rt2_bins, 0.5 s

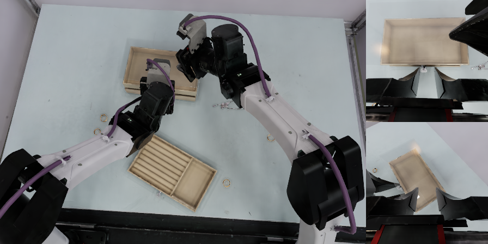R 515 17 123, 53 70 -48, 80 -60 2, 51. L 433 86 57, 82 -6 -57, -7 -100 0, 41. Camera 147 1 753, 28 2 -96, 6 -100 0

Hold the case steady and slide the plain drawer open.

0 128 128 128 128 128 128 107 128 128 128 128 128 128 138
